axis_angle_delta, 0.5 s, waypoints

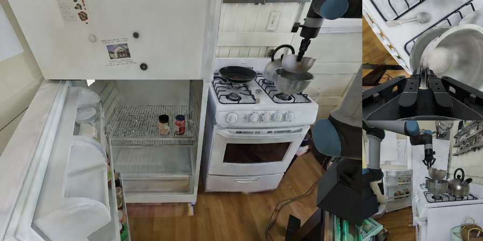R 334 -462 256, 0 -9 -100, 4 -99 9, 8. Camera 316 696 553, 45 -67 -59, -83 -56 0

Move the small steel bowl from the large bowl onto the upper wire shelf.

position: 1.3 18.8 0.9; rotation: -0.75 -0.12 0.65 18.5; gripper: 0.0
